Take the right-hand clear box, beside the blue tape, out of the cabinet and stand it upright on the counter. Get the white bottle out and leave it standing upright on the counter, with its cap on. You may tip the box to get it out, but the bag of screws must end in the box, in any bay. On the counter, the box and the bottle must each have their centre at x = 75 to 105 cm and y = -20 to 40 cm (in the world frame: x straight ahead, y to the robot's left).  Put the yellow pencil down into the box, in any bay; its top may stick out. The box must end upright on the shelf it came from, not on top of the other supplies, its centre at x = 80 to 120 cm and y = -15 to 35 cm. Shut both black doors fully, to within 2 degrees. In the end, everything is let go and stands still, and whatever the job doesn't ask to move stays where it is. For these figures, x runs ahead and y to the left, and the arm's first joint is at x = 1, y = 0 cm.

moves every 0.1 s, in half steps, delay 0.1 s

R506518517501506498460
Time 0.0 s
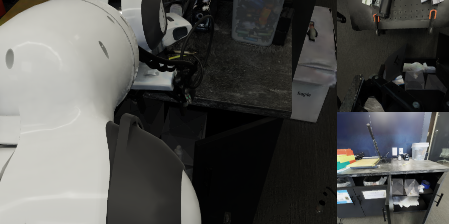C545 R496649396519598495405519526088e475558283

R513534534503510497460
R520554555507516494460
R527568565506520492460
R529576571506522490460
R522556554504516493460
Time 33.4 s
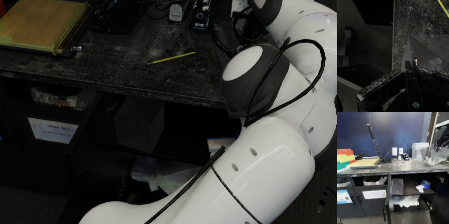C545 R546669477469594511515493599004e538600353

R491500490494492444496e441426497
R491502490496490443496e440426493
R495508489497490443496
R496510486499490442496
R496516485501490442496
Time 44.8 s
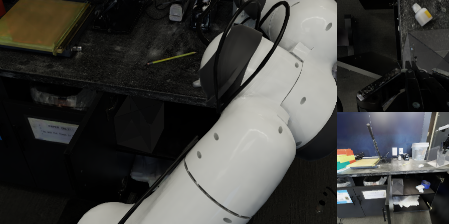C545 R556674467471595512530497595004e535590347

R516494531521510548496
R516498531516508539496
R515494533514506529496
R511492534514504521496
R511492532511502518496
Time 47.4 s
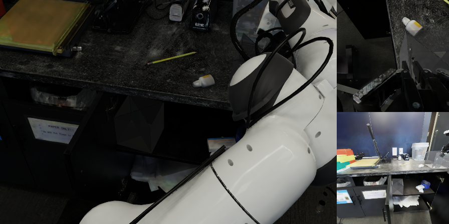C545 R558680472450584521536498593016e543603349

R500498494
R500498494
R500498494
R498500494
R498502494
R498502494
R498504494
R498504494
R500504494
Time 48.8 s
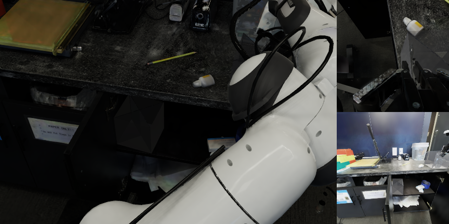C545 R558680471450584520536499593016e543602349

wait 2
R506484500
R510470497
R517446495
R521428493
R512418497501496498540
R501414502502494493540
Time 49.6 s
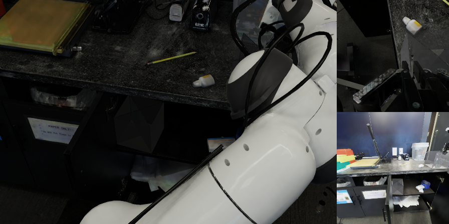C545 R561672469453586520536498593019e541599348

R470430512503488481540
R445446520504482468539
R428462525501478458531
R420472527503476450522
R420474527503476448513
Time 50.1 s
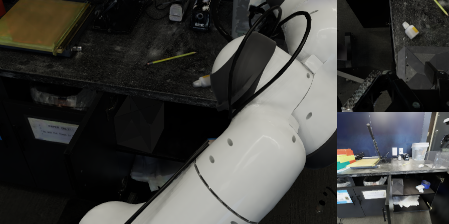C545 R553661473467593517526492596064e534590348

R424476524504478445500
R429476523504478445500e419436498
R434480524504478445500
R442490523504476445500
R447500526507476447500
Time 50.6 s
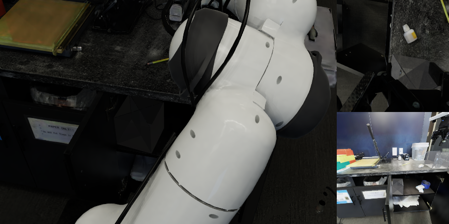C545 R538658477496599515508485599068e522580349

R454522529507474447500
R459538531507474449500
R463560534505472449500
R466572538506470451500
R476554533505478466500
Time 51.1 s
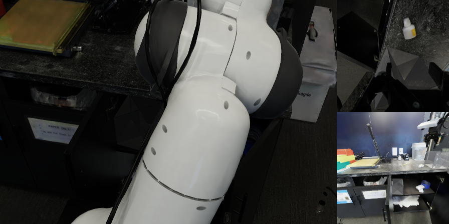C545 R531665480526595518487485598068e513577351

R474558536506478467500
R476564541505476466500
R476556541505478472500
R464570545505476472500
R463572549505476470500
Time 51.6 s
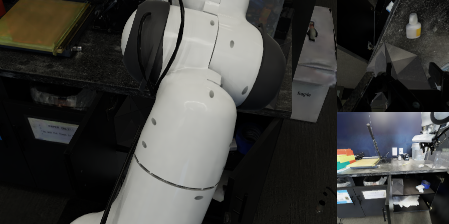C545 R530676482544587522474489596068e509579355

R465564546506478474500
R462562545504478476500
R464554545505480480500
R467548542505480480500e475532538
R469544539504482484500e474530536
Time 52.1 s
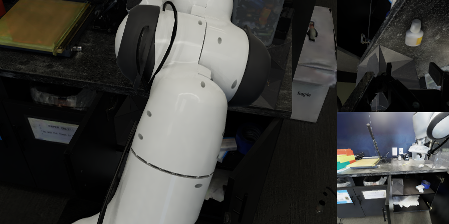C545 R528686485556578528463493593068e506583361

R468538537503484487500
R468528535504488491500
R468524535504488493500
R470524535502488493500
R470526535502486493500
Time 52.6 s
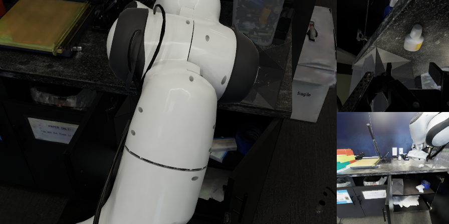C545 R527690486560574530460496591068e503585363

R468530535502486491500
R468530535502488493500
R467526533503490495500
R469518533503492497500
R471514532501492498500
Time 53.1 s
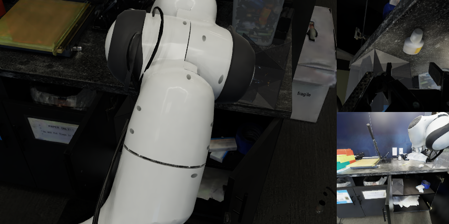C545 R527693487562572532457497590068e502586365

R471512532502492499500
R471510532502492499500
R475510529502492499500
R483510523
R491508515
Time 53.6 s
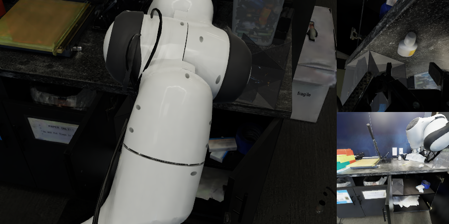C545 R523694490561571534454497589068e501587366

R500504508
hold
hold
R501496498
R501498496
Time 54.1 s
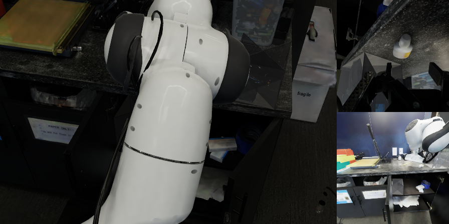C545 R523694491561571535454496589068e501589367

R503498495
R502498493
R500498494
R500498494
R498498494
R498498494
R503514495498502499500
R507528496
R512544499496504499500
R517558502496504499500
R520556507496506499500
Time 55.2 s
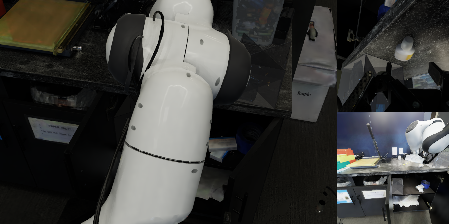C545 R524698490561572533454498589068e502590368

R521550515498506499500
R522540521499506498500
R521534524501506498500
R521528524501506498500
R520526522501506498500
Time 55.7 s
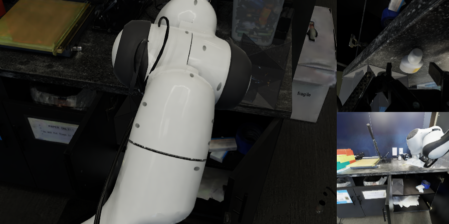C545 R528706491561573531456499590068e503595371

R518524522501506498500
R516522521501506498500
R511516518501506498500
R508512516
R505508513
